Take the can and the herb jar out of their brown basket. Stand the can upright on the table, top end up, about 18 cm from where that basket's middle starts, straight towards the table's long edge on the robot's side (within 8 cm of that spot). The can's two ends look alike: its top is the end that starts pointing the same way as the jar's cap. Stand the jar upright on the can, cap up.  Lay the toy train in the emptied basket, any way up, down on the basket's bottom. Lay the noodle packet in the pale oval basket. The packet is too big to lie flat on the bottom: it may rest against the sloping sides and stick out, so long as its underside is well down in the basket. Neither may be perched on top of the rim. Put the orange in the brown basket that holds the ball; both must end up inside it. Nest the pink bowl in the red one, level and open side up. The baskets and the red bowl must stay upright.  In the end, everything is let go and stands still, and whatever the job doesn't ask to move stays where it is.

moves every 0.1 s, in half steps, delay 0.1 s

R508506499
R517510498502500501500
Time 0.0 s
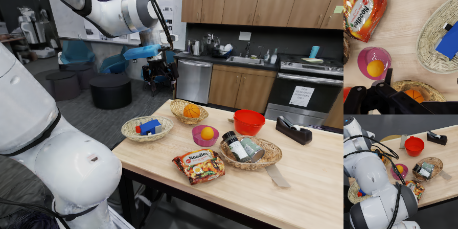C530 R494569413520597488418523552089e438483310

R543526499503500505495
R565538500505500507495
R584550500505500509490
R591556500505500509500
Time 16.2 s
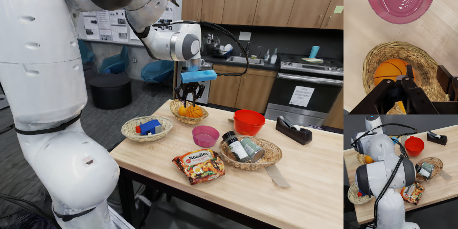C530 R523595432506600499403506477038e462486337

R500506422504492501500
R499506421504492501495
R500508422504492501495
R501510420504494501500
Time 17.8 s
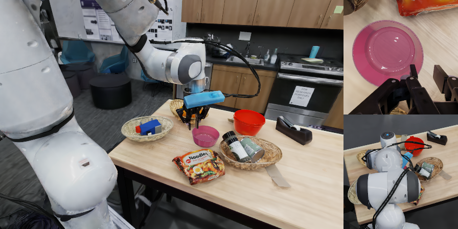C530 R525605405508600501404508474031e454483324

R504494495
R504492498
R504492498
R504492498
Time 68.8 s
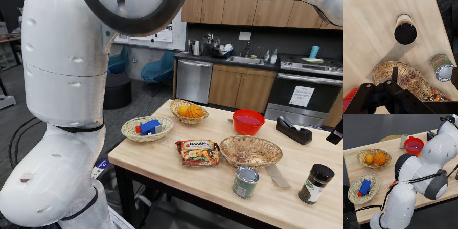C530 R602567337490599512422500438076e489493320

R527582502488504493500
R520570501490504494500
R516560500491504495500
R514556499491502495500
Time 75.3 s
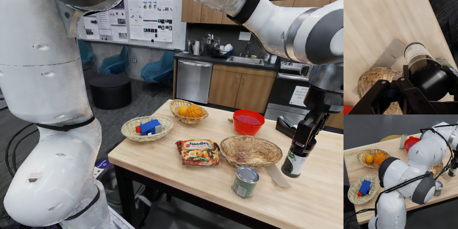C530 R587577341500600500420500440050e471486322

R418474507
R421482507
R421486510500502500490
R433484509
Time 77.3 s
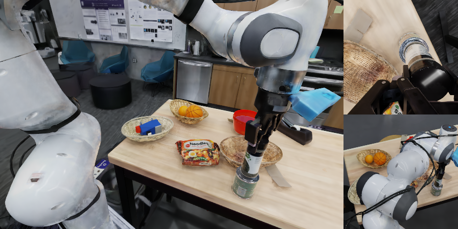C530 R560580344499600499419499441050e447482319

R509486505
R507490504
R506494502
R504498501
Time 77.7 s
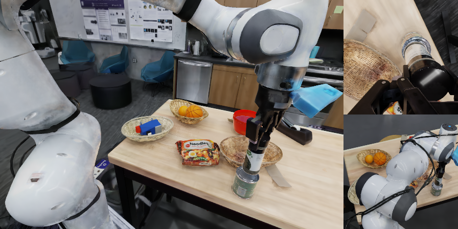C530 R561578344501600500419501441050e447482319

hold
hold
hold
hold
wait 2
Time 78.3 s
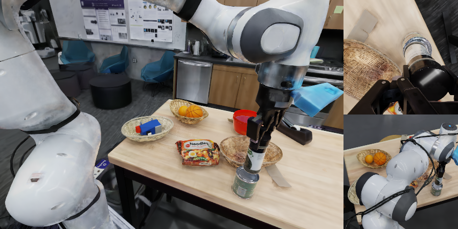C530 R561577344501600500419501441050e447482319

hold
hold
hold
hold
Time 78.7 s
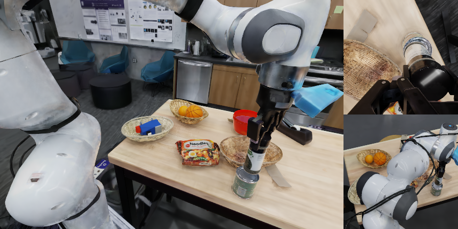C530 R561578344500600500419500441050e448482319

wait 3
R498506499
R498512499502500501490
R500524497502500504490
R500532497
R500534497
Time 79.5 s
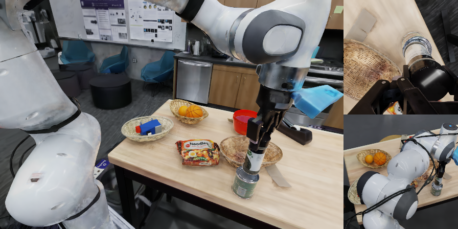C530 R561579345499600500419499441050e448482319

R501532496
R501524496
R504518495
R504512495
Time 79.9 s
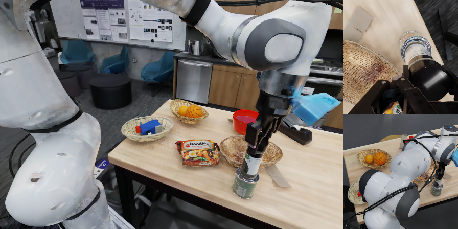C530 R561582345496600499419497441050e451482320

R504510495
R504510495504498495526
R504510495504498495526
R503510497503498497526
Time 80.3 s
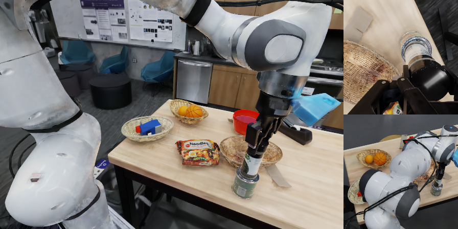C530 R561582345497600500419497442053e451482320

R499508494501498498518
R498504496501496498508
hold
hold
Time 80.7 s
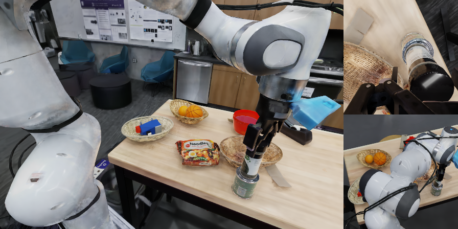C530 R561584344498600500419499441076e451482320

R497496500
R497496500
R497496500
hold
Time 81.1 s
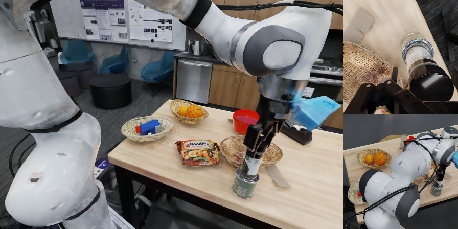C530 R562584344498600501420499441076e451482319

hold
R499488502
R499478502
R499446502499506502500
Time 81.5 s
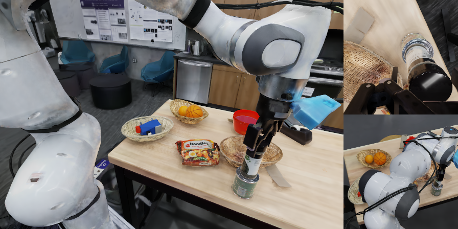C530 R561583344499600501420499441076e450482319

R499416502500510503500
R491396508499522504500
R486388517499534504500
R465418536497544503500
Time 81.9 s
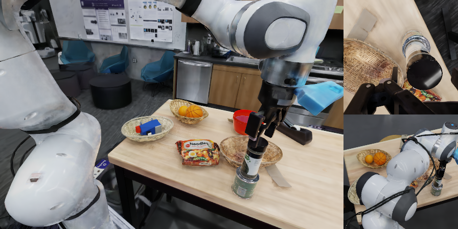C530 R561573344500600502417501444076e446482319

R448452556497550503500
R452480548496540505500
R446504549496538505500
R441520549496538505500
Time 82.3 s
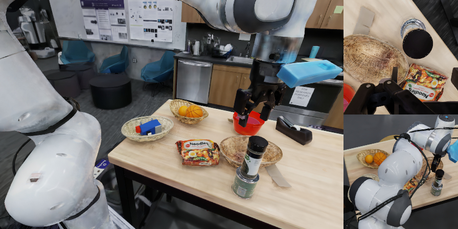C530 R555565351500600502408501460076e440483319

R432528553496542505500
R429532560496542505504
R429530563496542502500e461506494
R430530564496542499500e461506491
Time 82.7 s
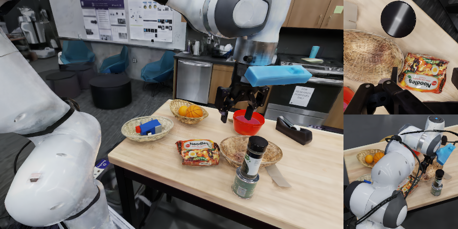C530 R546569360498600502403498477078e436483320

R432530566497542497500
R432530566497542497500
R433530564497542497500
R433530564497542497500
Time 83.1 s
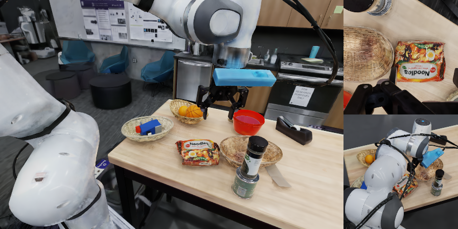C530 R536573370497600501400497495080e431484319

R435530565498542496500
R435530565498542496500
R435530565497542497500
R432530566497542497500
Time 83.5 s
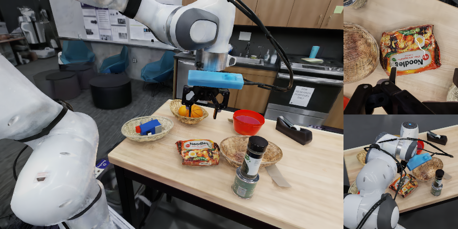C530 R526578379498600502401498514080e426485320

R435528565497542497500
R434528567497542497505
R434528567497542497505
R434528567497542497500e494502498
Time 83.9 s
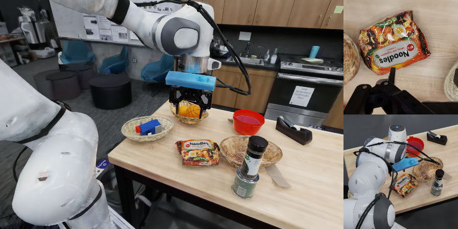C530 R516583389498600501405498532083e422487321

R435530568497542497500e498500499
R434530570498542499500
R433532571498540499500
R433532571498540499500
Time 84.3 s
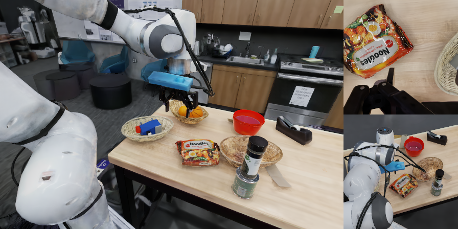C530 R506587398499600501413499549085e421487321

R433534574500540500500
R431534576499540502500
R431536576499542502500
R434536573497540503500
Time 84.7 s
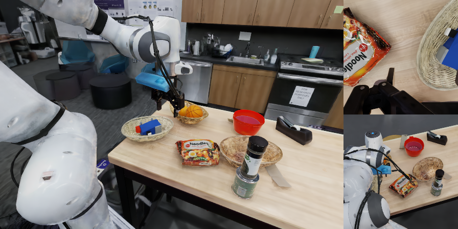C530 R496591407501600501423500564085e419488323

R441532571499536504500
R454522561499530504500
R465520554499526504500
R472518549499524504500
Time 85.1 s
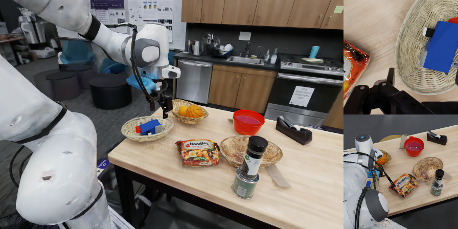C530 R488597414502600500434501575085e420488325

R476518545501522506500
R478516542501518506500
R479512537501516506500
R480510536502514504500
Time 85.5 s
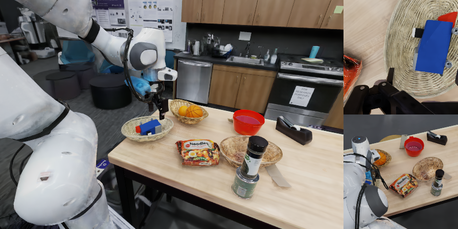C530 R485600417502600500441501581085e421488327

R482510534502514504500
R484512531500514503500e537490515
R484514528499512504500e538490514
R488510524499510504500
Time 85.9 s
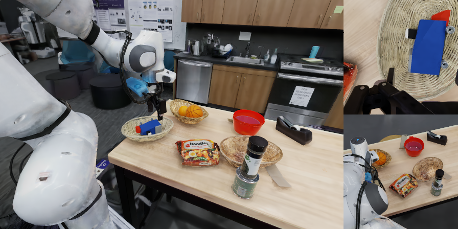C530 R484602419502600500445501584085e423487328

R490506521499506504500
R492502519
R493500518
R493498518
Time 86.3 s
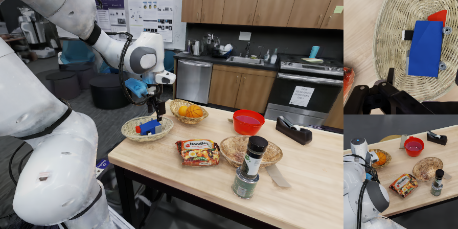C530 R483603420500600501447500585085e424487329

R493498518
R494498516
R497498513
R499500507
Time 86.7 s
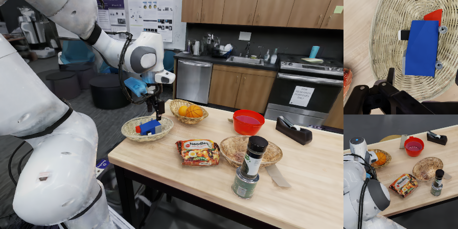C530 R483603421500600501448500585085e426486329

hold
hold
hold
hold
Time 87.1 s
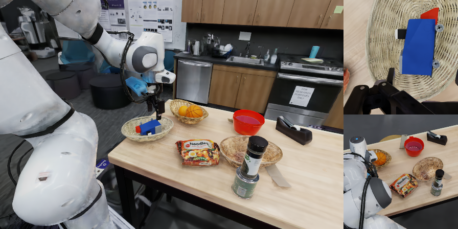C530 R483603422499600500448499586085e428486330

hold
hold
hold
R500498497
R500498497
R501498496
R501498496
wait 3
R498502496
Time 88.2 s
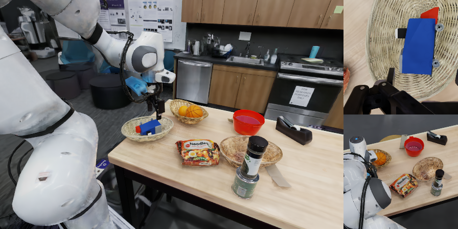C530 R483602423500600500448499586085e427486330

R498502496
R498502496
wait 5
R500512500
R500522500
R502550501
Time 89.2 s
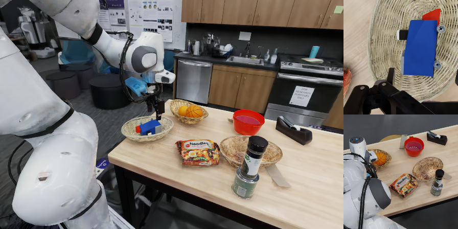C530 R483603422500600499448500586085e427486330

R503574505
R504584508
R501584511
R500564516
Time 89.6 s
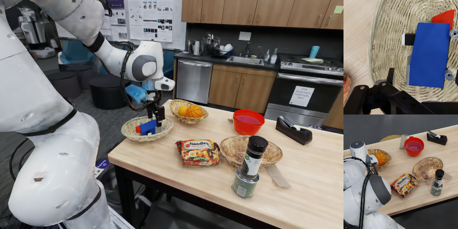C530 R483611420501600498448502585085e430486332

R497544519505502504500
R496526520505502504487
R496514520506502502487
R496508520504500501460
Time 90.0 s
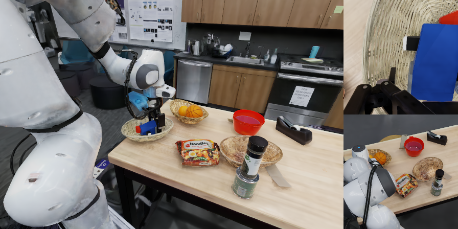C530 R483618419500600497448502585076e437485335

R497504519506500499460
R497504519506500499460
R497504519506502499460
R497504516504502501460
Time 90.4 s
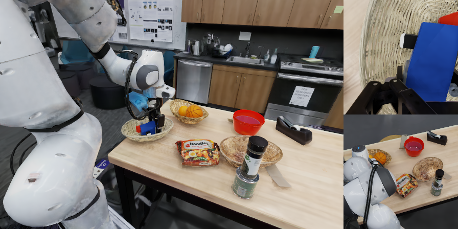C530 R483618420501600498448502585064e438485335

R497504510503500503460
R496504507
R495504506
R496504505
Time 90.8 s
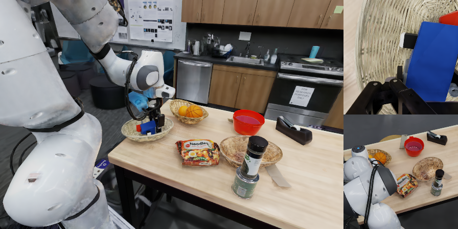C530 R484618421501600499448501586064e439485335

R495504503
R495490503
R495478503
R502446501
R508416496
R534392484499502502490
R557378475
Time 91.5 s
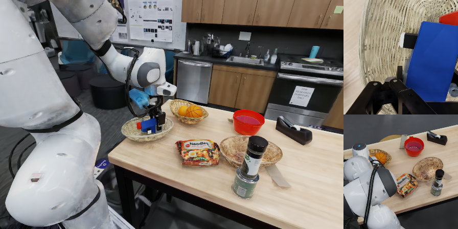C530 R485614422499600500450500587064e437485334

R569390467501502498490
R572408464
R568426463502502501490
R544446472
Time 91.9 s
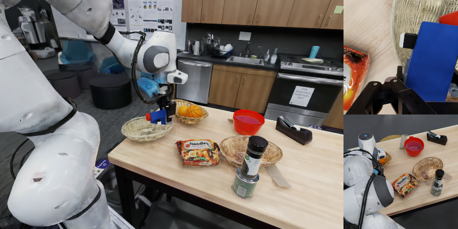C530 R497601417502600500453501588064e431485331

R548450470e501498490
R557450469499498504490e508496491
R569446464499500504490
R553454474
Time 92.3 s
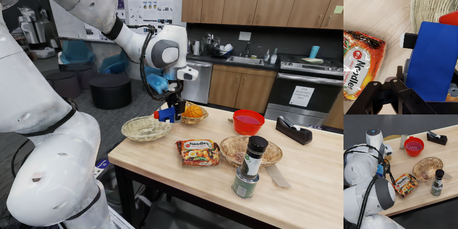C530 R506596413502600500456501590064e431485330

R556460474
R562466473499498504490
R573466469
R557470475501498506490
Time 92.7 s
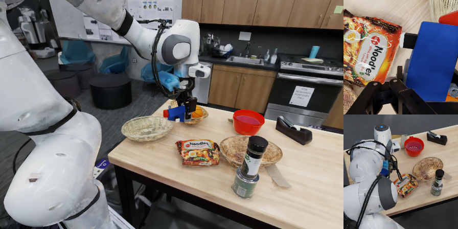C530 R517592409503600500459501591064e434485330

R560472475499498507490
R566476474499498507490
R575476469499498507490
R560478478501496506490
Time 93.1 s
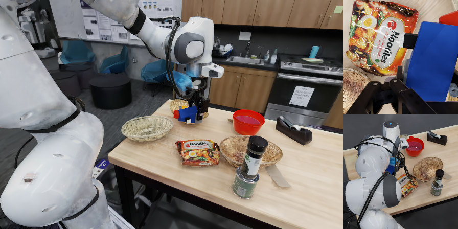C530 R527591404503600500461501592064e440484331

R565478476501498506490
R567478476501498506490
R577476470
R560478478501496506490
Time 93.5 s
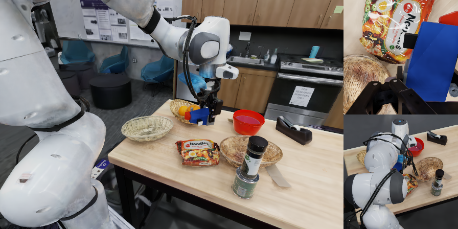C530 R538590399502600500464501593064e447484331

R565482476501498506490
R569486474499498507490
R578488472501498506490
R562488479501498506490
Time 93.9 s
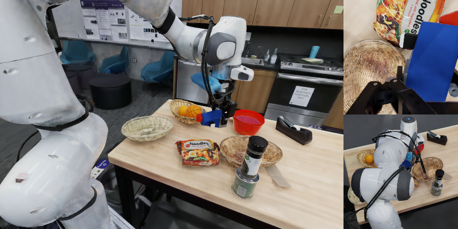C530 R549590395502600500466501594064e454484331

R565494479501498506490
R569500477501498506490
R577504473499500504490
R564502480
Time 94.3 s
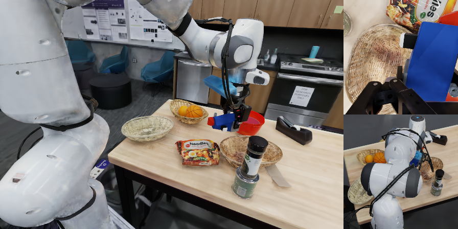C530 R559591390502600500468501595064e463485330

R566506480502500504490
R569510482502502504490
R574512481
R565508484500502503490
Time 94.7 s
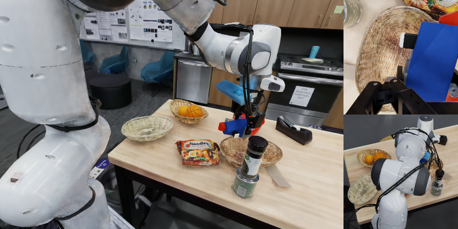C530 R569595386501600499469501595064e473487328

R556510489502504501490
R546510494
R538508495
R534504497
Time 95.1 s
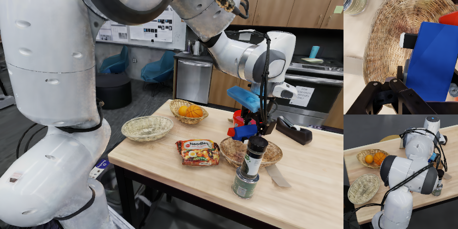C530 R577599383499600500471500596064e481489326

R528500497500502500490
R525498498
R520492501
R516494500
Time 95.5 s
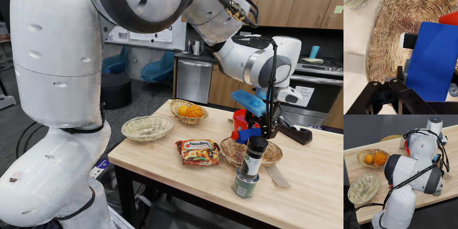C530 R580601382499600500472500596064e485491325

R514496502
R513500500
R512498502e501502511
R509494502e497500510
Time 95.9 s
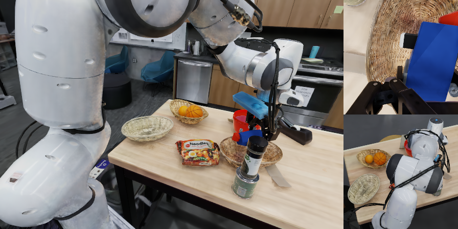C530 R581603381499600500472499596064e486492325

R507488504
R504482508
R504480508
R504480508
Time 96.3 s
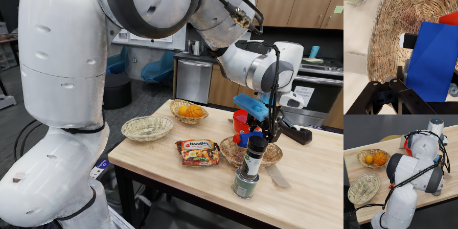C530 R582604381499600500473500596064e487492326

R502484507
R497486503
R494490501
R493494496
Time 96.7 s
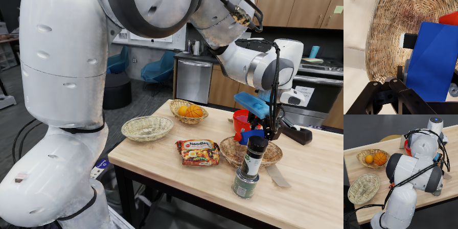C530 R583603382500600500473500596064e487492326

R492496494
R492496494
R494498495
R494500498
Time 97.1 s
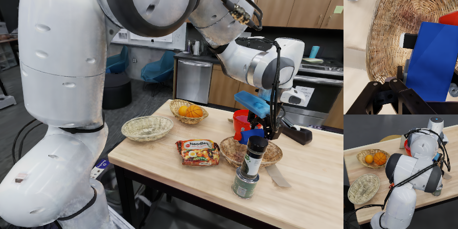C530 R583602382500600500472500596064e486492327

hold
hold
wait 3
R497510497500504500490
R498518496
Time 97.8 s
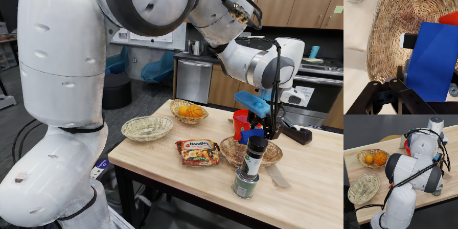C530 R582602382499600500472500596064e486492327

R497538495500508497490
R498556493500512497490
R502570494501512496490
R507580498501510496490
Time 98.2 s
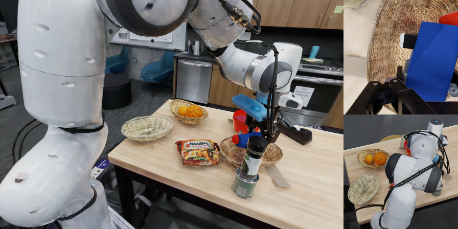C530 R580606380498600499473500596064e487492326

R512572502501508496490
R516562506499506494490
R518544507499506494490
R516530508499506494490
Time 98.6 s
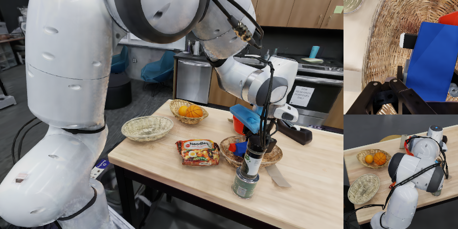C530 R579615379497600500475499597064e489494326

R516520508499504494490
R518514507498504493490
R518512507498504493514
R518512507498504493512
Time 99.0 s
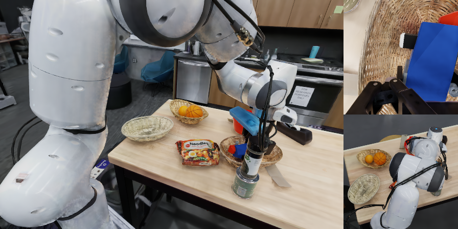C530 R579617380497600500476499597064e491495326

R518512507499504494512
R513512506499504494505
R510510503
R506508502
